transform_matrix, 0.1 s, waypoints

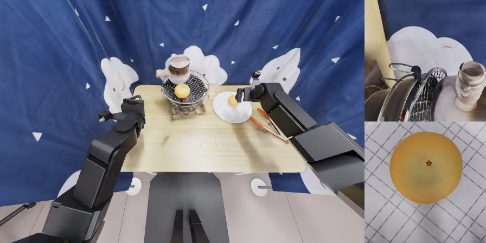R 626 -324 149, 52 -2 -86, -2 -100 1, 93. L 505 195 261, 94 5 -35, 35 -16 92, 62. Base. Camera 219 23 638, 48 -1 -88, -2 -100 0
right matrix: 0.856 -0.018 0.516 0.626 -0.009 -1.000 -0.019 -0.324 0.516 0.012 -0.856 0.149; gripper: 0.093
left matrix: 0.012 0.353 0.936 0.505 0.987 -0.157 0.046 0.195 0.163 0.922 -0.350 0.261; gripper: 0.062
base: 0.000 0.000 0.000

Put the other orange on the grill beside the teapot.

right matrix: 0.856 -0.019 0.517 0.626 -0.008 -1.000 -0.024 -0.324 0.517 0.017 -0.856 0.150; gripper: 0.094
left matrix: 0.014 0.353 0.936 0.506 0.987 -0.157 0.044 0.194 0.162 0.923 -0.350 0.261; gripper: 0.063
base: 0.000 0.000 -0.001
